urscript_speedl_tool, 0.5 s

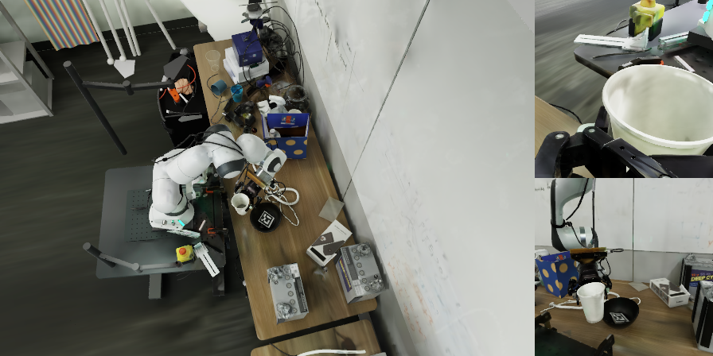R -144 1795 764, -63 35 -69, -74 -1 67, 84. Camera 1980, 0 89 46, 100 0 0

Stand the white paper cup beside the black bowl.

speedl(in_tool([-0.042, 0.013, 0.001, 0.61, 0.01, -0.26]), a=5)
rq_move(0)
